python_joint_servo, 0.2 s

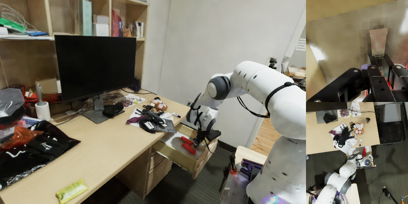R joints -39 80 -13 -80 53 159 -73, 502 381 -191, 1 11 -99, -96 28 2, 14. Camera -580 163 603, 78 47 -42, 55 -83 11
arm.servo_j([-0.675, 1.403, -0.231, -1.390, 0.926, 2.768, -1.266])
arm.gripper.move(0.014)

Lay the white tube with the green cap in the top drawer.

arm.servo_j([-0.681, 1.408, -0.215, -1.389, 0.953, 2.807, -1.266])
arm.gripper.move(0.000)
